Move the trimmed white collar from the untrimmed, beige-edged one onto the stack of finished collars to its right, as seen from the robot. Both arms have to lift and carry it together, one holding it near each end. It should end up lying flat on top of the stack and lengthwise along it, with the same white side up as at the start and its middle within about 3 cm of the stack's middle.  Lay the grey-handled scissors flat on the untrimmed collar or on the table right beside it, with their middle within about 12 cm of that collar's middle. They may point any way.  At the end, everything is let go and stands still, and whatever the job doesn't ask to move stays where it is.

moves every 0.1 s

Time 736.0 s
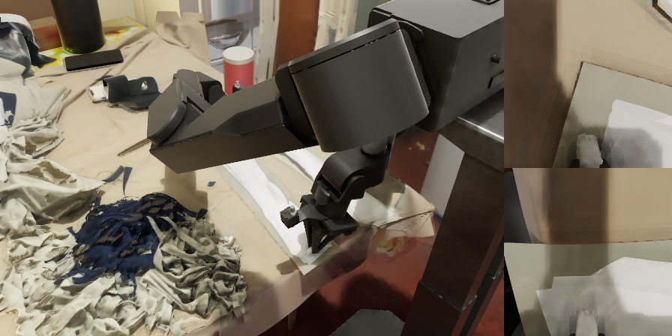C540 R529684411477596487451500587008e567633488 L481684499518596520573501432008e467616417

L499503497
L499503497
L499503497
L499503497
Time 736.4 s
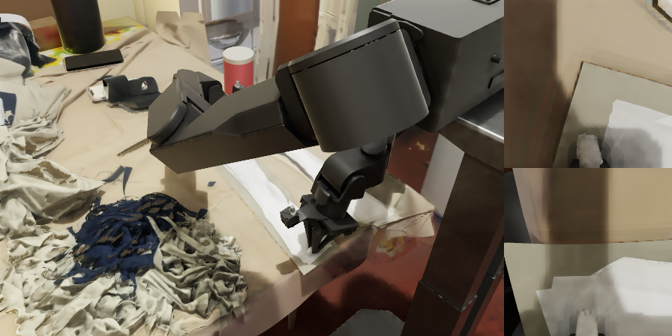C540 R529684411477596487451500587008e566633488 L481684499518596520573501432008e467616417

R501489499 L499492497
R501478499 L499480497
R509465504 L507467503
R517455507498497503493 L512458508503499499493
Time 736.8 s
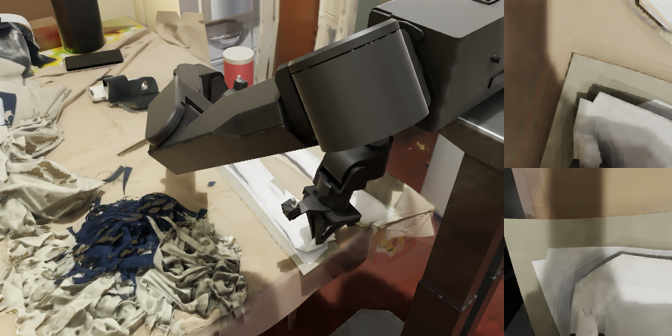C540 R531678413479597489452499588008e566630490 L482678498516597516574499433008e467616416

R528465508497494503493e504481521 L519468513504498499493
R535482513498495502493e516485524 L524481515505498498493
R535492516499496500493 L524491512503498498493
R535493513498496500493 L529493512503499498493
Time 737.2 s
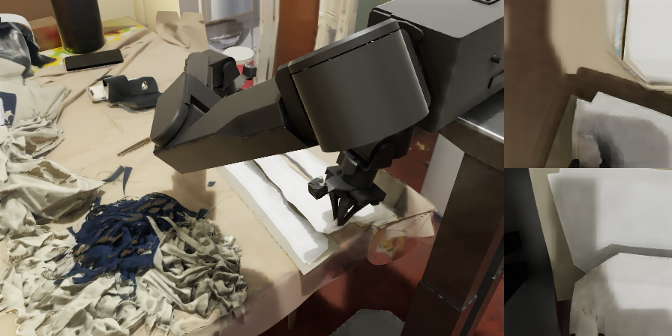C540 R542673419478597488448499585008e571625498 L488673502515597519578501437008e469617418

R535492513498495500493 L529495512502498498493
R533492514498496500493 L525495511
R532492515499497501493e548497518 L526495511502499498493e508500509
R534493514499496501493e557498516 L525496511502497498493e508499509
